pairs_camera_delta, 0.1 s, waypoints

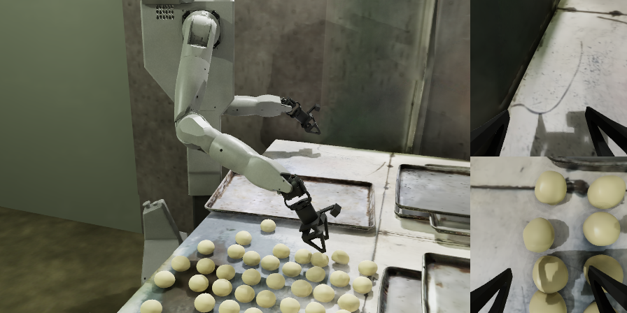R 287 280 1569, 51 85 14, -30 33 -90, 88. L 437 -146 2584, 77 56 30, 0 47 -88, 89. Base. Camera 881, 0 -94 -34

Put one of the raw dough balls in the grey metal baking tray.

R: position x=-20 y=+6 z=+9 rotation rx=+0.2 ry=-0.3 rz=+0.8 grip=+1 | L: position x=+0 y=+0 z=+0 grip=-1 | base forward=+0 left=+0 turn_left=+0.0
